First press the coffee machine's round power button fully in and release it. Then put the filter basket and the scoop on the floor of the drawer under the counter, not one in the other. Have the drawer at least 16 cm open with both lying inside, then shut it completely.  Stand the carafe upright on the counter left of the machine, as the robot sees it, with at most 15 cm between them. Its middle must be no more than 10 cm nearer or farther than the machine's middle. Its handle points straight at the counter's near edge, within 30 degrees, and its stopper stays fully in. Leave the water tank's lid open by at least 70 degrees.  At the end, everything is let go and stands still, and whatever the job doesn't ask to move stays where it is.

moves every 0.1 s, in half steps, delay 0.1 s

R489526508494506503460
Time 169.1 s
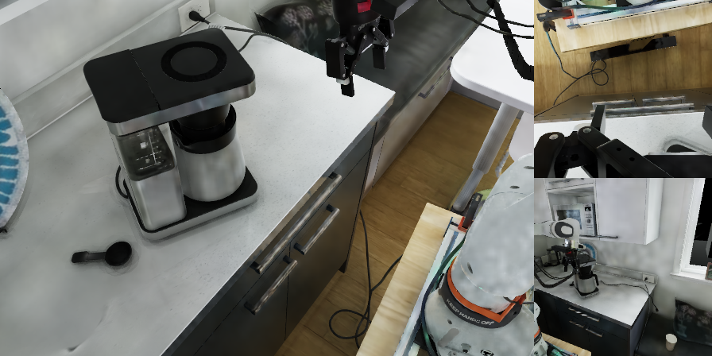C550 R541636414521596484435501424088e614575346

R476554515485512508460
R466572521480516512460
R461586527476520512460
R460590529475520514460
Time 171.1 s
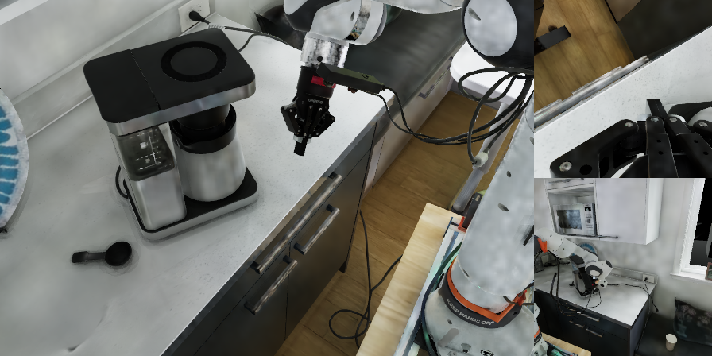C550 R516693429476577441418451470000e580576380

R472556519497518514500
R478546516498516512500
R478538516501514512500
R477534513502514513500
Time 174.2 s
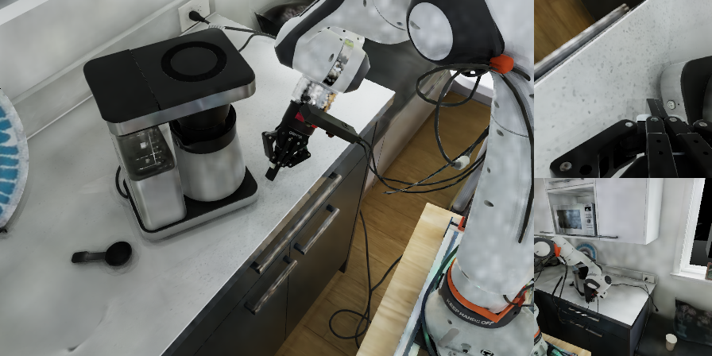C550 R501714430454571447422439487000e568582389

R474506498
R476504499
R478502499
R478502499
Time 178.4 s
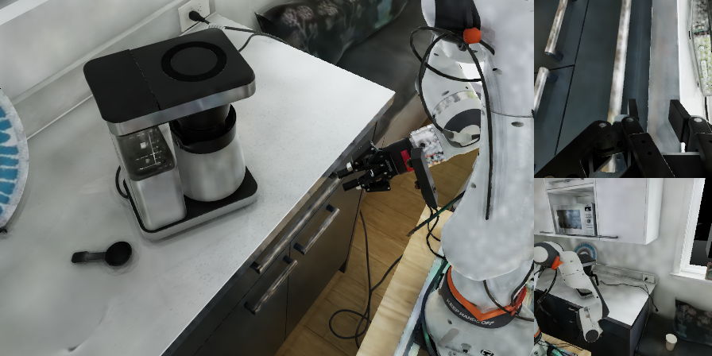C550 R543725438409540486458412521034e580588406

R516558529505518516500
R503552524503514515500
R490542519504510514500
R479532518502508513500
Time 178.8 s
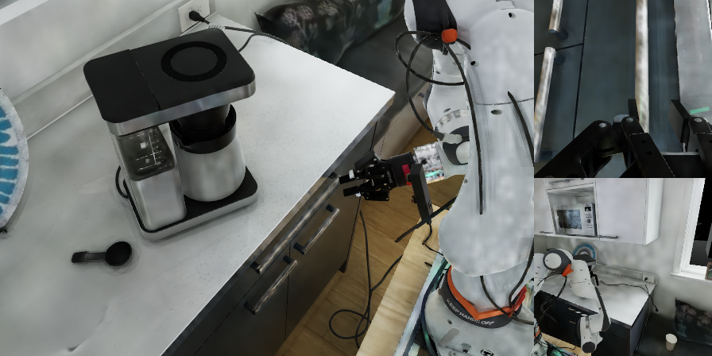C550 R544735442406535496465409523034e578598417

R482518513503506511500
R482508509502504508500
R483498507502502508500
R483494507502502508500
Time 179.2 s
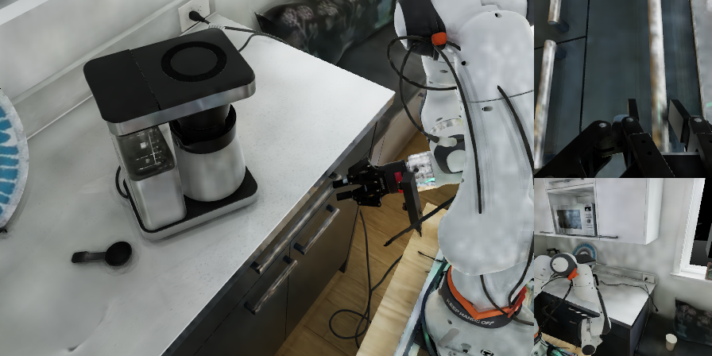C550 R541740443406533498467408523034e576603421

R483492507503500506500
R482494504502500505500
R483496502
R483498502
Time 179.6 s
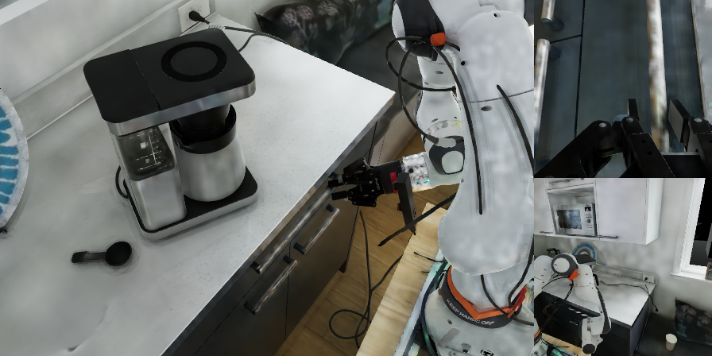C550 R538740444405532499468408523034e575604421

R488498501
R493496501
R497496501
R500496500
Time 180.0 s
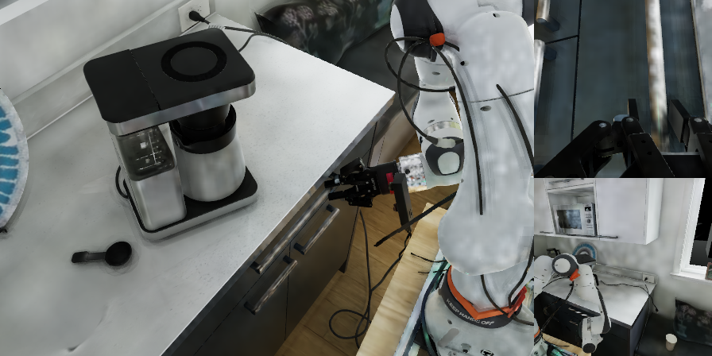C550 R537741444405531499469408523034e575604422

R500496500
R500496500
R500496500
R500496500
R500496500
R500496500
R500496500
R500496500
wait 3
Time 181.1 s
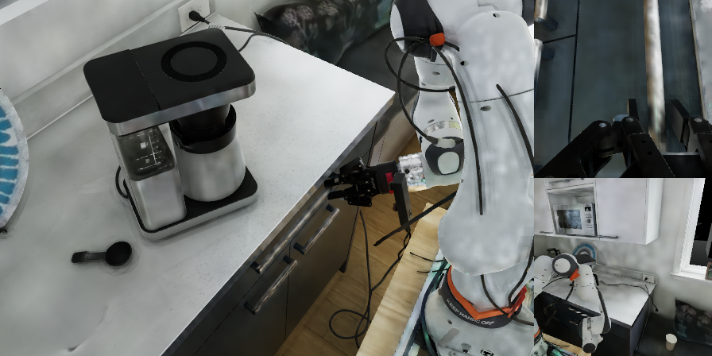C550 R536740444405531499470407523034e575604422

hold
R503498499500500500466
R501498498500500500466
R501496498500500500468
R499496497500500500478
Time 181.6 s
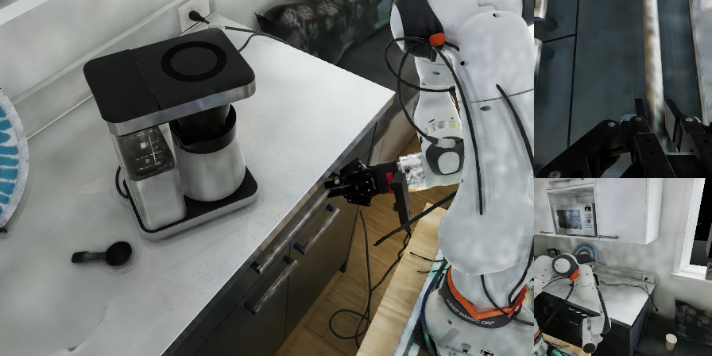C550 R536740444405530499470407523020e575604422

R504500493501500498484
R507500490499500497484
R522500480495500493484
R537500468492498489490
R561500449484498478490
R583502433476498469490
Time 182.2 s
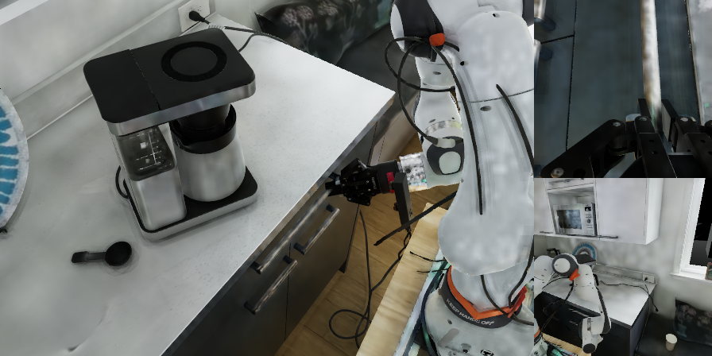C550 R537740444405530499470407523016e575604421

R579502436476498469490
R584502431471500464490
R587502430469500461490
R571502443473500465490
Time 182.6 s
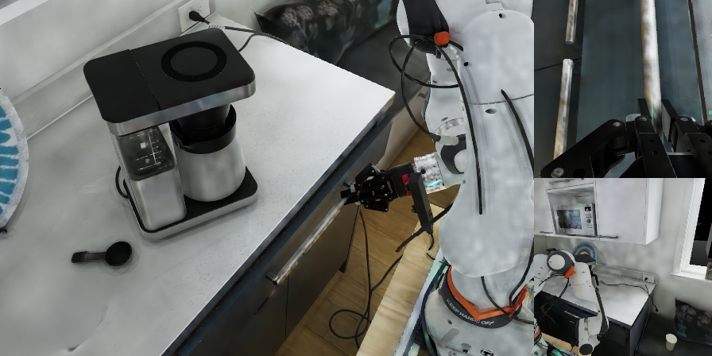C550 R547740436408540494460413530016e576599418

R575502440472500463490
R578502437470500462490
R567502445475500466490
R575502440474500464490
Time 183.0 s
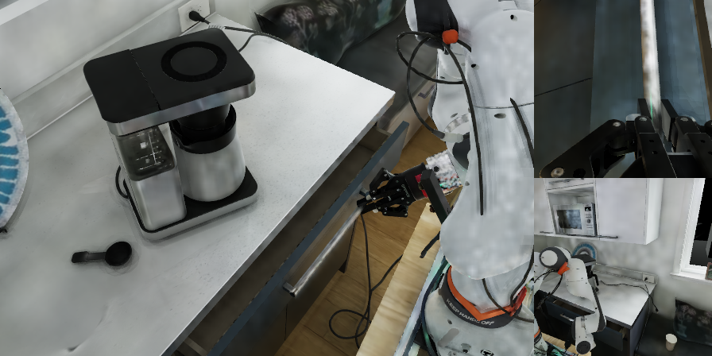C550 R556740430415550487449423538016e578594413

R576502438472500463490
R568502443475500466490
R567502445477502470490
R560504450481502472490
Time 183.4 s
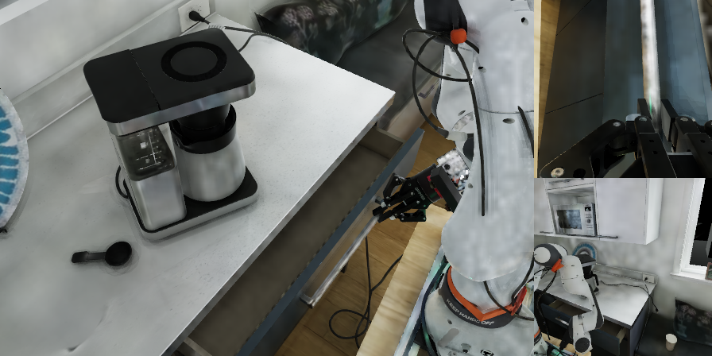C550 R565740423422559480439434544016e579590408

R554504454484502475490
R541504465486502479490
R535504469489502483490
R531504471491502484490
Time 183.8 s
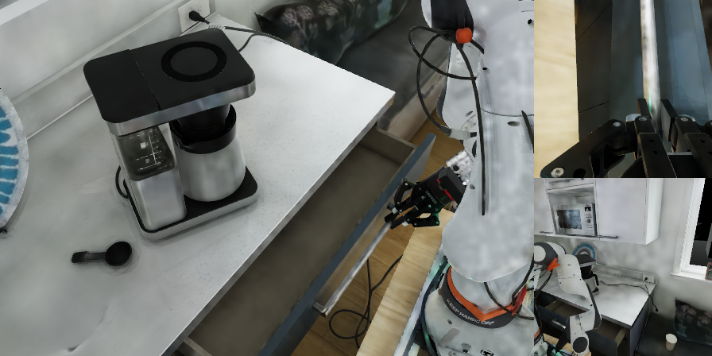C550 R571740419426563477435440548016e581588406

R531504471491502484490
R530504473492502485490
R531504471491502486490
R531504471491502486490
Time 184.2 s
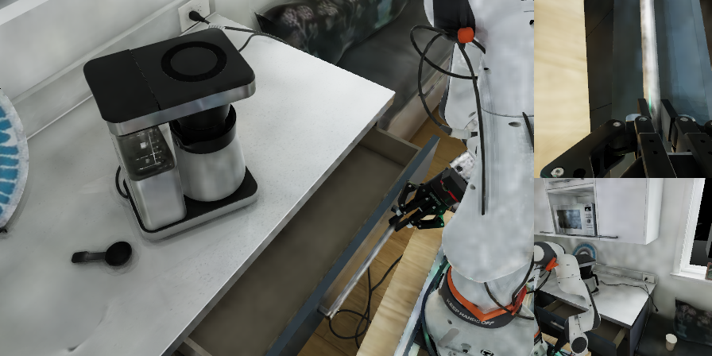C550 R573740417427564476434442549016e581587405

R531504471491502486490
R530504473491502486490
R524504476493502487490
R520504479493502487490
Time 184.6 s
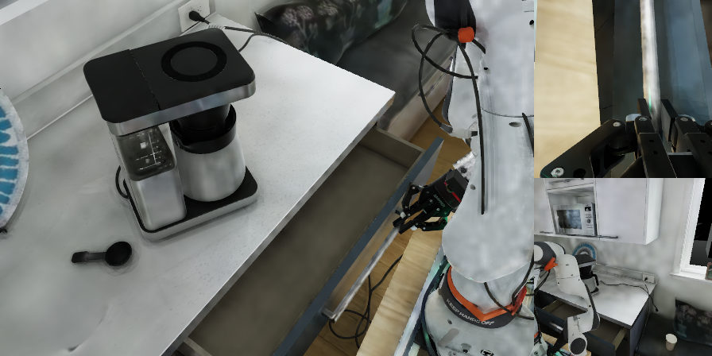C550 R575740416427564476434444549016e582587405

R517504482495502488490
R517504482495502488490
R517504482495502488490
R517504482495502488490
R517504482495502488490
R517504482495502488490
R517504482494502490517
R517504482494502490517
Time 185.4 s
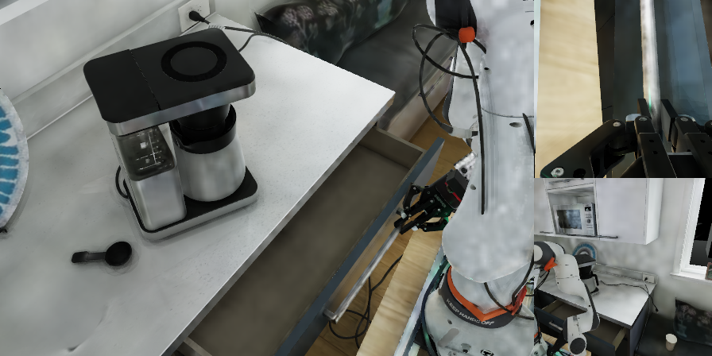C550 R575740415428565476433444549016e582587405

R517504482494502490517
R514502487496502491510
R508498493497502494500
R505498496
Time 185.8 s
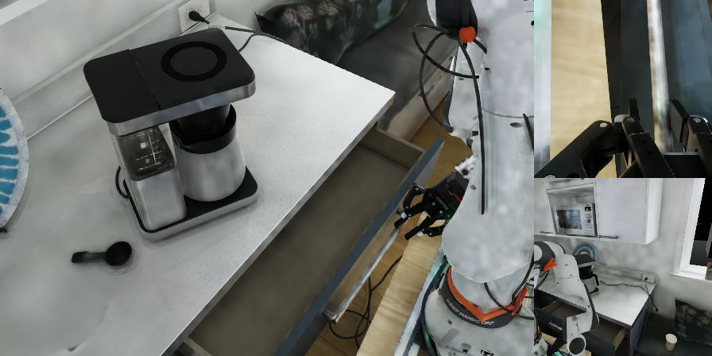C550 R577740414429566475432447551033e582587405

R505498496
R505500496
R505500496
R504502497
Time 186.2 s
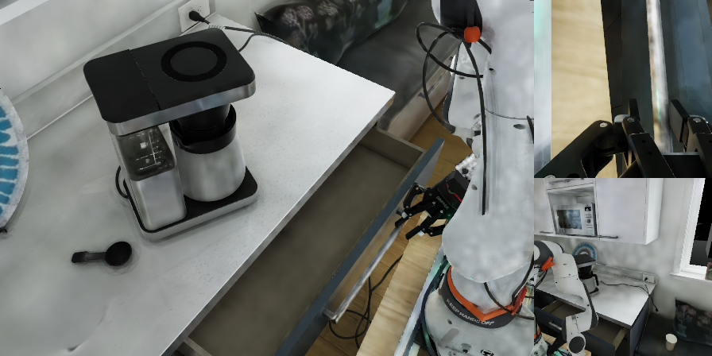C550 R577740414430567475432448551033e583585403

R504502497
R504502497
R510496498
R515490501
R532464508501498498500
R548440516501494498500
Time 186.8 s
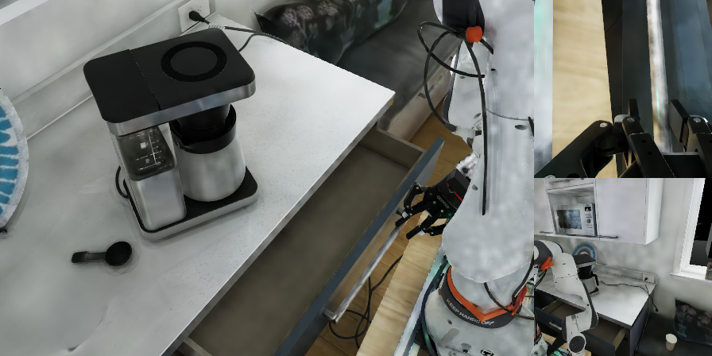C550 R577739414431567474431449551033e584584401

R522424514504482497500
R475412518506472501500
R424408516511462501500
R393408509511454501500
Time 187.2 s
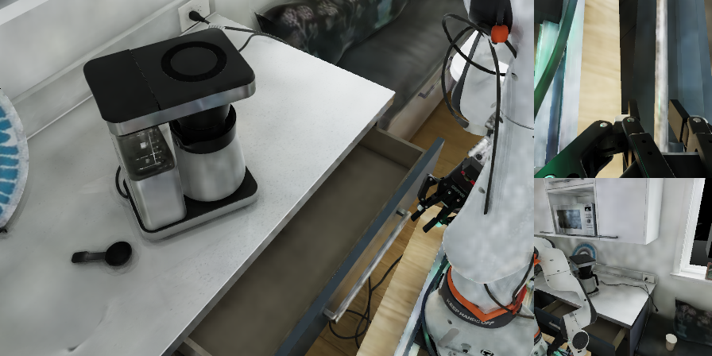C550 R583731413437569466424452543033e591579392

R383408499511452501500
R383408495511450501500
R388412488511450501500
R392416481511450501500
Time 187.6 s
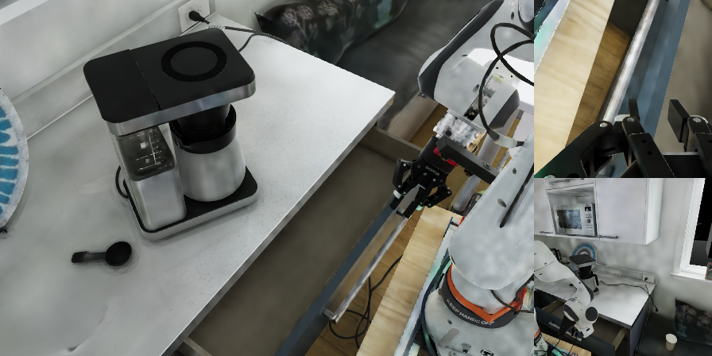C550 R570719413449572453414452519033e599573375

R395422472509450500500
R396424461508450498500
R402430450508452498500
R406434446508454498500
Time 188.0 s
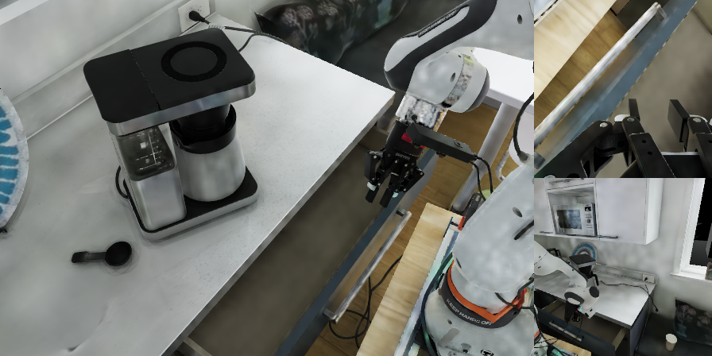C550 R555710411464578449412454493033e605573365

R429446451505464498500
R433452447505464498500
R434456440506462497500
R441462444504468497500
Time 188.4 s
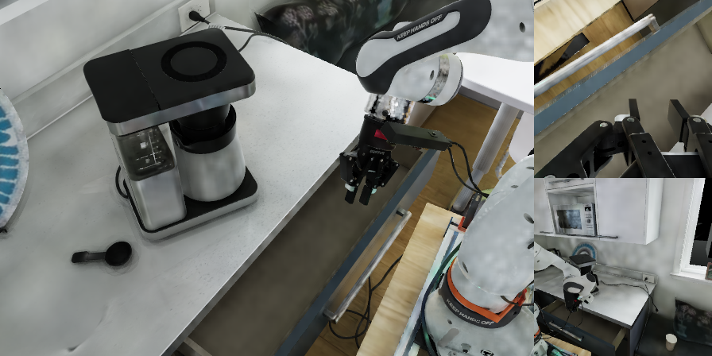C550 R544704406476583449414457472033e608573360

R437464435506466497500
R435464431509464496500
R441468437507468495500
R436470432510466494500
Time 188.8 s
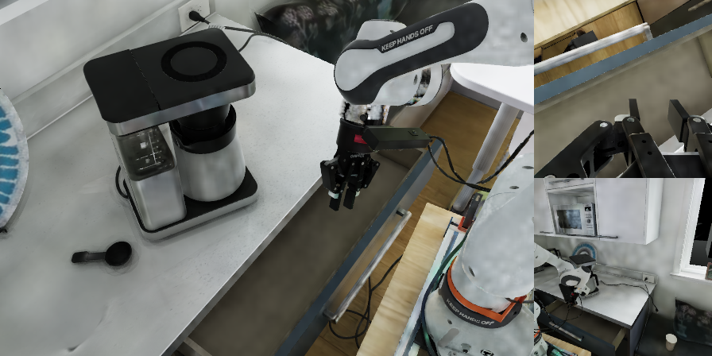C550 R536700399485587452419461455033e610573357

R434472433514466494500
R439476440512468495500
R434476436514466494500
R431474434514464494500
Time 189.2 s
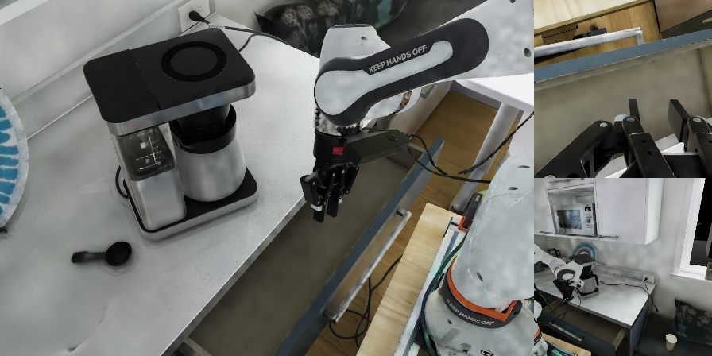C550 R527697391494591459427468440033e611574355

R437478439513468493500
R433476435513468493500
R431478434514466491500
R437482439511468492500
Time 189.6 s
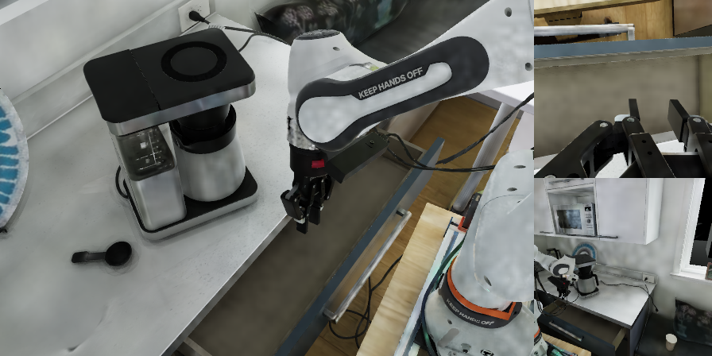C550 R518694384501595468437476426033e610574354

R430484436514466491500
R424486435515464490500
R432490441511466488500
R424494439511464488500
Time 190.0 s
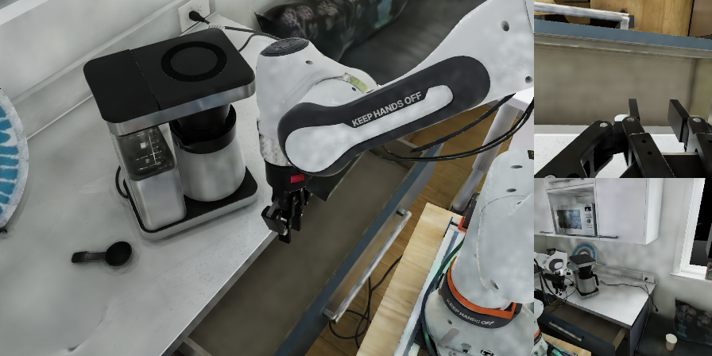C550 R510690377506598479449485415033e608573354

R418496441512462486500
R426498447509468487500
R416502449508466484500
R413504451508464484500
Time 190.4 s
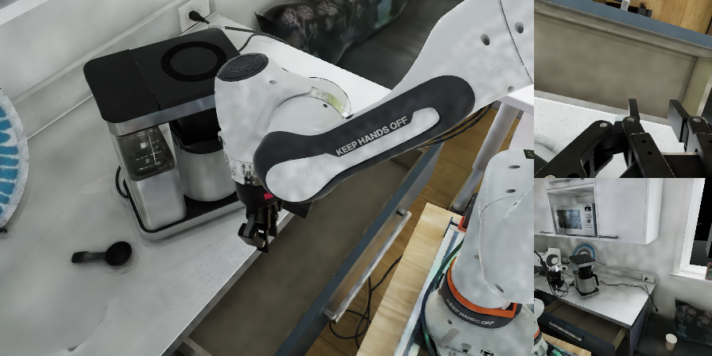C550 R500688372510599491464495407033e600572355

R421506456507468483500
R416508458508466481500
R411510462509464480500
R417510465507466479500
